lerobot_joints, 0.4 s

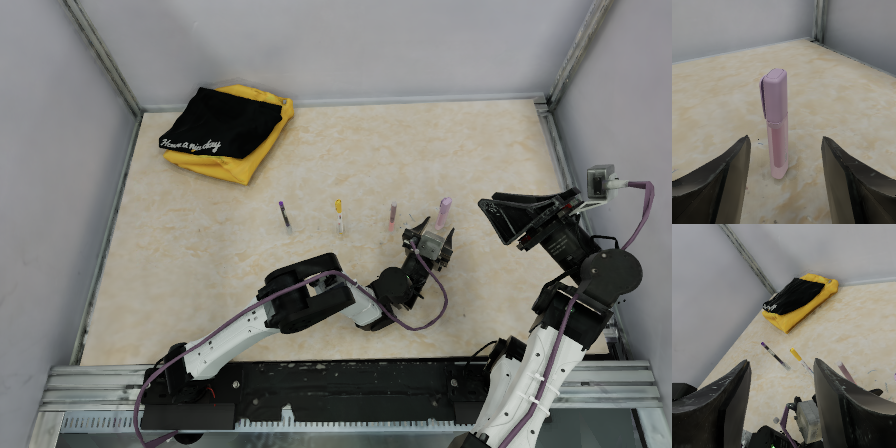R joints -37 30 32 23 -71 56, 213 -251 349, 81 57 14, 54 -65 -53, 45. L joints -69 148 79 87 -38 12, 311 -214 87, 84 -49 24, -50 -87 0, 50. Camera -162 -26 962, 49 4 -87, 0 -100 -4
{"right_j1.pos": -36.8, "right_j2.pos": 29.7, "right_j3.pos": 31.5, "right_j4.pos": 23.2, "right_j5.pos": -70.5, "right_j6.pos": 55.9, "right_grip.pos": 51, "left_j1.pos": -69.3, "left_j2.pos": 148.1, "left_j3.pos": 79.4, "left_j4.pos": 86.9, "left_j5.pos": -37.7, "left_j6.pos": 11.9, "left_grip.pos": 56}

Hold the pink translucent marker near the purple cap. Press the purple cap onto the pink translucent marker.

{"right_j1.pos": -36.8, "right_j2.pos": 29.7, "right_j3.pos": 31.5, "right_j4.pos": 23.2, "right_j5.pos": -70.5, "right_j6.pos": 56.0, "right_grip.pos": 50, "left_j1.pos": -70.2, "left_j2.pos": 144.2, "left_j3.pos": 75.8, "left_j4.pos": 88.4, "left_j5.pos": -39.8, "left_j6.pos": 13.8, "left_grip.pos": 57}
